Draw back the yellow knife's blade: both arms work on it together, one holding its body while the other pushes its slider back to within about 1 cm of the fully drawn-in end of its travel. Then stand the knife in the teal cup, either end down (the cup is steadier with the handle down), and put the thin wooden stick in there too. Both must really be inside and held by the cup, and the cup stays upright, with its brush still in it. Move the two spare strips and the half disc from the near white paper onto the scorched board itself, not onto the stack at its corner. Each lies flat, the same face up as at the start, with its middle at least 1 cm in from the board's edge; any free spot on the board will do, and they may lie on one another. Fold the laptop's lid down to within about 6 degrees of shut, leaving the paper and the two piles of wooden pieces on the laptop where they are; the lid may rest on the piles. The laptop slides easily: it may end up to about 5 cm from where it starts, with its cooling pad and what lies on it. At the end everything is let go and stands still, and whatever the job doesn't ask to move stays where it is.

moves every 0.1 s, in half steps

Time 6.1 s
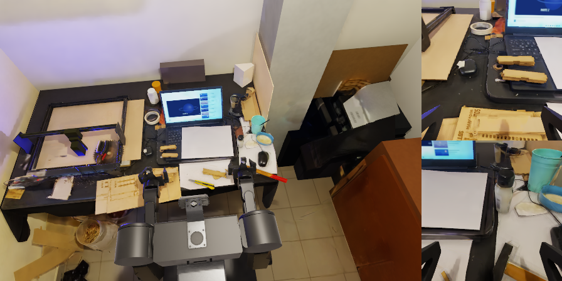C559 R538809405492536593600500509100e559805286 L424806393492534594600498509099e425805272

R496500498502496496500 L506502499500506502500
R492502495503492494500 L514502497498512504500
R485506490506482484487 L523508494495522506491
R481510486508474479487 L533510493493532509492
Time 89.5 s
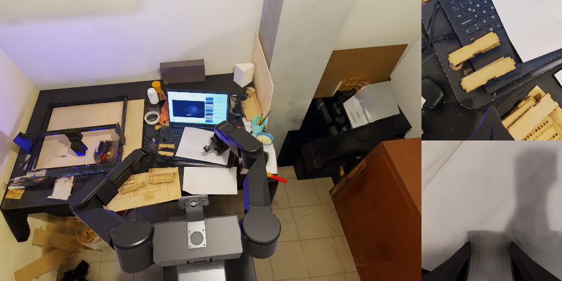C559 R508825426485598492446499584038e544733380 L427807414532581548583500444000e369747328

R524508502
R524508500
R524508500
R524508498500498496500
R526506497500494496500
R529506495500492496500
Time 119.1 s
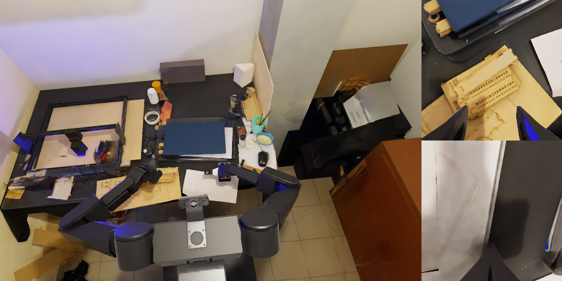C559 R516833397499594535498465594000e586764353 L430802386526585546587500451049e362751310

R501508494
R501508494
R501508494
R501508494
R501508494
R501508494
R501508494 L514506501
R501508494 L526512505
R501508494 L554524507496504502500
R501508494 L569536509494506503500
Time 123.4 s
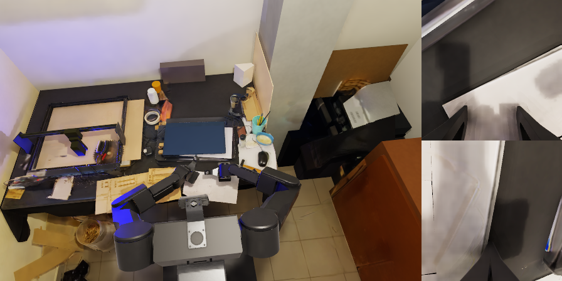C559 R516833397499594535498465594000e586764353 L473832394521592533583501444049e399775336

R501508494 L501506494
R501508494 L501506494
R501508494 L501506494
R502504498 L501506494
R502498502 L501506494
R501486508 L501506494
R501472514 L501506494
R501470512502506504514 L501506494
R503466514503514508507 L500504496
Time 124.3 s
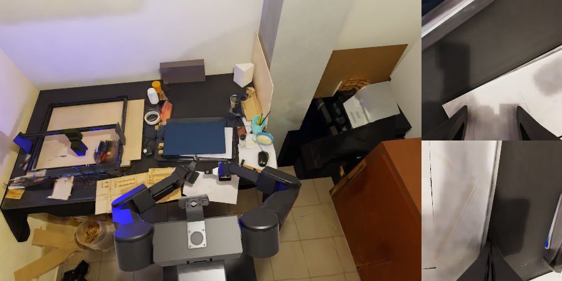C559 R517832398500594533501467594005e587763353 L473832394521592533583501444049e399775336

R509464509501522514509 L500504496
R508460505500528518500 L501506494
R505472492498530520511 L500504496
R499480488498528522508 L500506496
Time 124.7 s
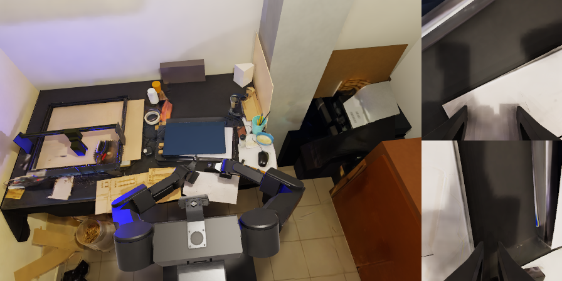C559 R519827399497594533521468592014e590764350 L473832394521592533583501444049e399775336

R496486481498528522515 L500506496
R498488482498530520511 L501506494
R496490481498530522516 L501506494
R496490483498530522511 L501506494
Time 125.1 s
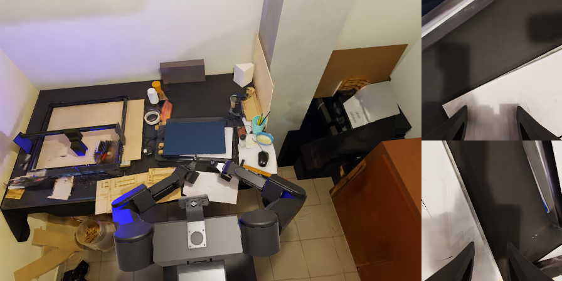C559 R519827395491594532548476584034e592769343 L473832394521592533583501444049e399775336

R498488482498530520516 L500504496
R496488483498530520511 L500506496
R494488481498530522509 L500504496
R492488483498530522500 L501506494
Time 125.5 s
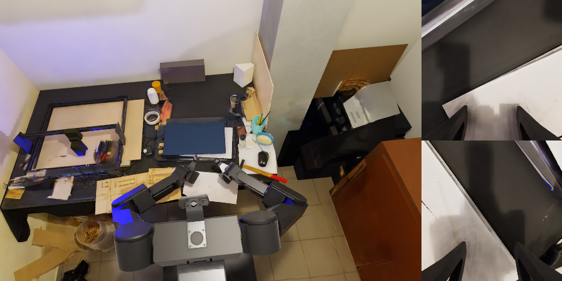C559 R520827392488594533567484572048e593773337 L473832394521592533583501444049e399775336

R490488483498530522500 L500506496
R483488484500530524500 L500506496
R477496486500524522500 L500506496
R477506488500518518500 L501506494
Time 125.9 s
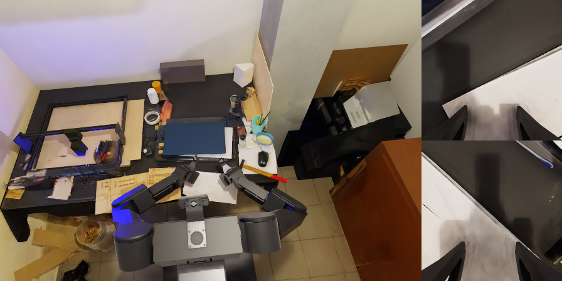C559 R520828389483592534583494556050e593778330 L473832394521592533583501444049e399775336

R480510496501512512500 L501506494
R484512498499506508500 L500506496
R488510503499504506500 L501506494
R494512503 L501506494
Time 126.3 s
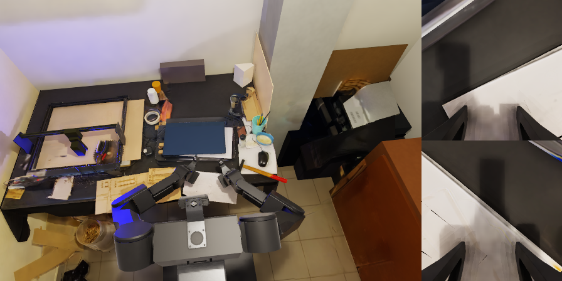C559 R518830388480591535586499552050e591781328 L473832394521592533583501444049e399775336

R496508502 L501506494
R496508502 L500504496
R494510503 L500506496
R494512501 L500506496
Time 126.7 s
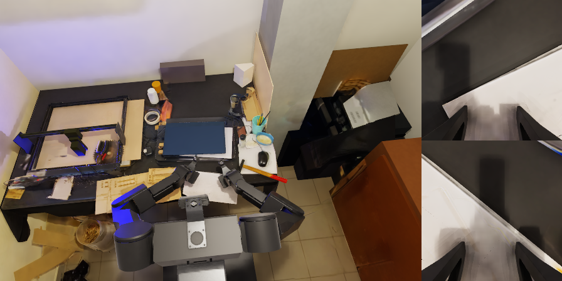C559 R518832388480591536586499551050e591782327 L473832394521592533583501444049e399775336

R494512499 L501506494
R494510499 L501506494
R494510499 L500506496
R494510499 L500506496
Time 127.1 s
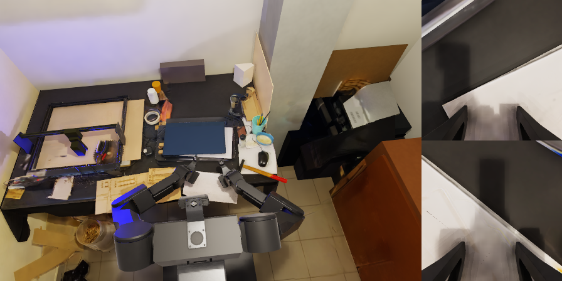C559 R518833388480591536586499551050e591782327 L473832394521592533583501444049e399775336

R494508499 L500504496
R494508499 L501506494
R494508499 L500506496
R494508499 L500504496
R494508499 L501506494
R491508505498498500500 L496504500498498500500
R487508511 L492504501
R482506524498494502500 L483504508498494500500
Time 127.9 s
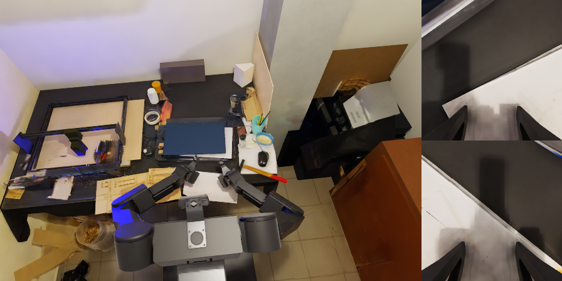C559 R517832389479591535585499553050e591782328 L473832394521592533583501444049e399775336

R477508534498492502500 L474504518498490500500
R476508544500492500500 L467504525498484500500
R475508546500488500500 L463504530498480502500
R477508548498488500500 L463504530498480502500
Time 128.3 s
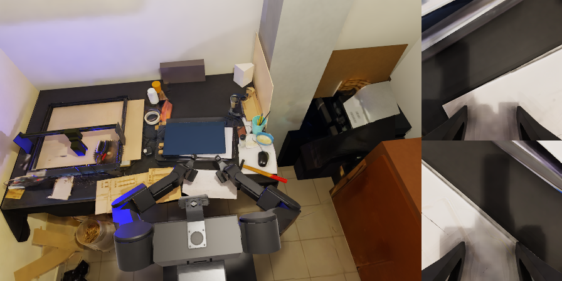C559 R513832397475591534580499560050e588780334 L470832397519592534587500450049e399775336

R479508550498490498500 L465504533498482502500
R485508533 L469504525498486502500
R485508527500494500500 L469504525498486502500
R485506525498492500500 L467504525498486502500
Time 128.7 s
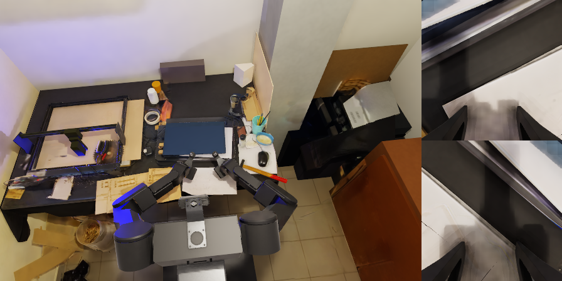C559 R511833402474591533577499564050e585779339 L469832399518592535589500455049e400776336

R485508529498494500500 L465502529500484502500
R488508519 L468502523500488502500
R490506515498496500500 L470504521498490502500
R488506515 L470502521498490502500
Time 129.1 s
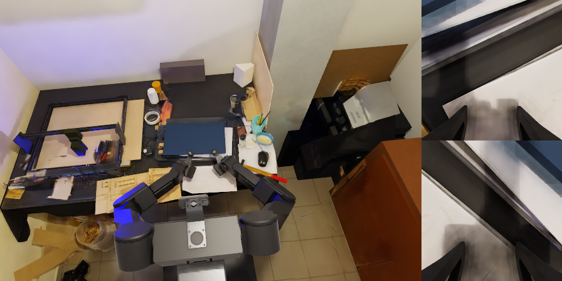C559 R510833406473591531574499567050e583777342 L468832401517592535591499458049e401776336

R488508517500496500500 L468502523500488504500
R486508517 L468502521500488504500
R491506511498498500500 L472502517500490502500
R489506511498496500500 L470502519500490502500
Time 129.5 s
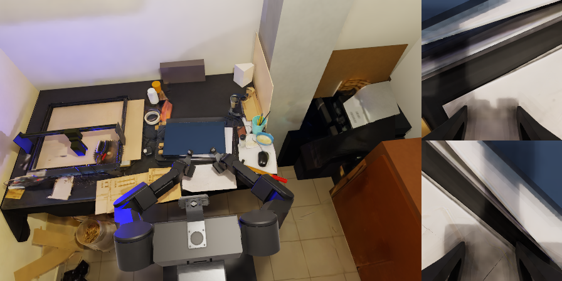C559 R509833409472591531572499569050e582776345 L467832403516592536592499461049e401776337

R489506513 L470502519500490502500
R491506509 L472502517500490502500
R491506505 L472502515498492504500
R494506501 L475502514498494504500
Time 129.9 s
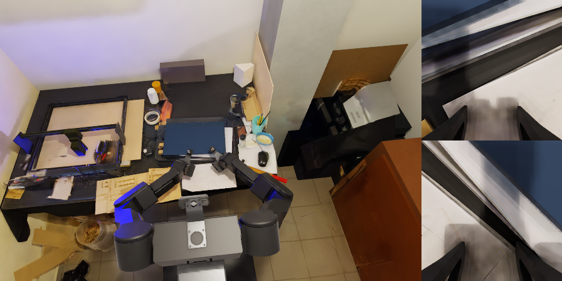C559 R508833410472591530571499570050e581776346 L466832404515592536593499463049e401776337

R494504501 L475502514500494502500
R494504501 L475502514500494502500
R494504501 L475502512500494502500
R494504501 L475502512500494502500
R494504501 L475502512500494502500
R498502500 L475502512500494502500
R500498498 L475502512500494502500
R500486496 L475502512500494502500
R499472494 L475502512500494502500
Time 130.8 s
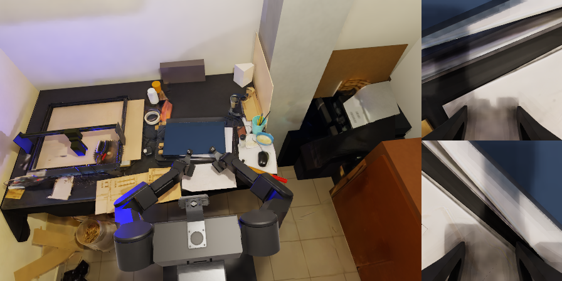C559 R508832410472591529572499570050e581776346 L466833404515592536593499463049e401776337

R505460488 L470502515498492502500
R509450489 L468502519498490502500
R516436483 L466500523500488502500
R522426480506504505500 L463502525500488504500
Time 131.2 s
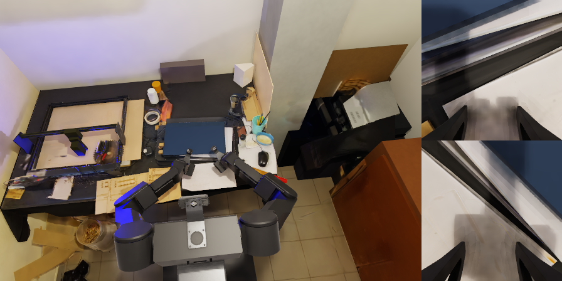C559 R512825407474592529572499569050e586774344 L466832404515592536593499464049e402776337

R515440487508504505500 L466502521500490504500
R523448486509510509500 L466500521500490502500
R538446486511518509500 L466500519500490502500
R544448486511516507500 L466502517498490502500
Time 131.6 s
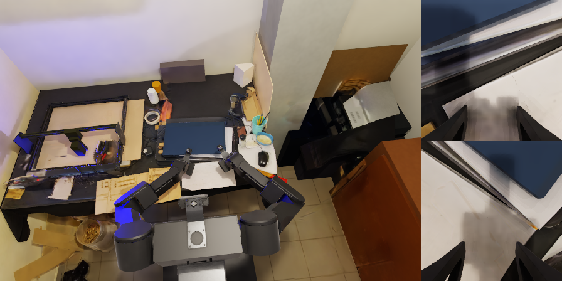C559 R517817404473590535578499562050e592773339 L466832405514592537594499465049e402776337

R539450492511516507506 L468502517498490504500
R527452493513516509506 L468502515500492504500
R527456491511514507500 L468500515500492502500
R527462493510512505500 L471500513500494502500
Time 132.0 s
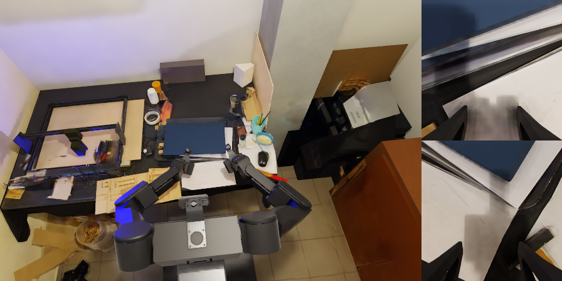C559 R525810402475587543586500551055e598773333 L465832406514592537594499467049e402776338

R518466498510508505500 L471500513500494502500
R514472497508506503500 L471500513500494502500
R512476497506506503500 L471500513500492504500
R512476499506504503500 L469500513500492504500
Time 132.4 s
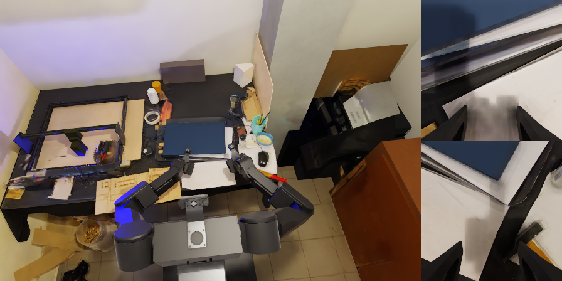C559 R528807401475585547588500547055e600772330 L465832406514592537594499467049e402776338

R512478499506504503500 L471500513500494502500
R514478499506506503500 L471500513500494502500
R512478499506506503500 L471500513500494502500
R508480499506504503500 L471500513500494502500
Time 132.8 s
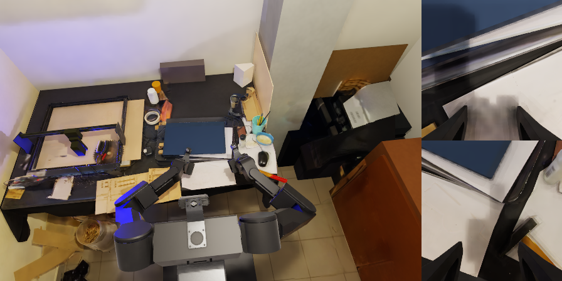C559 R530805400476584549590500544055e601772328 L465832406514592537594499467049e402776338

R504484500 L469500513500494504500
R502486502 L471500511500494504500
R502488504 L471500513500494502500
R502488504 L471500513500494502500
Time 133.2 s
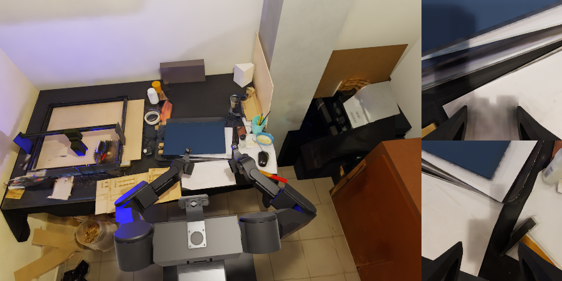C559 R530805400476584549590500543055e601772328 L465832406514592537594499467049e402776338

R502490502 L471500513500494502500
R502494502 L471500513500494504500
R500496502 L469500513500492504500
L471500513500494502500
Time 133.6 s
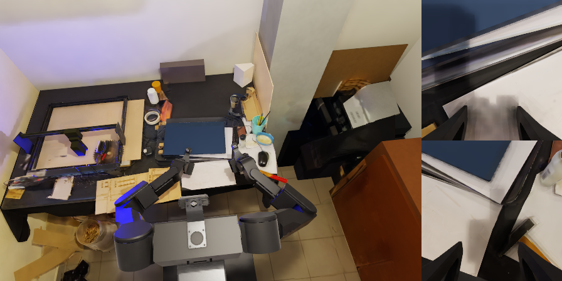C559 R530804400476583550590500543055e602772328 L465832406514592537594499467049e402776338

L473500513500494502500
L479498506500494502500
L490498501500494502500
L490486499500494502500
L490474497
L490462495
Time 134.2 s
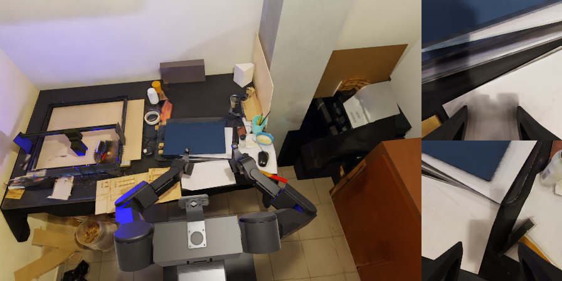C559 R530804401476583550590500543055e602772328 L464832404512593534595499470049e402776337

L486452495
L479434492
L477418486506500499500
L470412483510504497500
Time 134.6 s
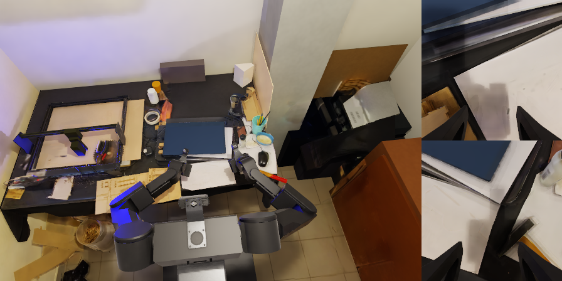C559 R530804401476583550590500543055e602772328 L462824398511594533595499469049e396774335

L461410484517504496500
L444414480520504496500
L436418474521506492500
L433428465519508492506
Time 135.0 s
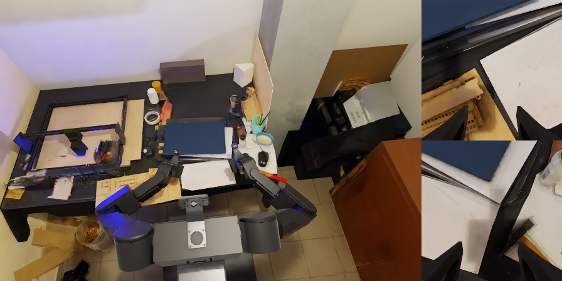C559 R530804401476583550590500543055e602772328 L452812393515590542594500465050e384769328

L433432461519506492506
L451438471517504494500
L464448476513504495500
L483464492509502495500
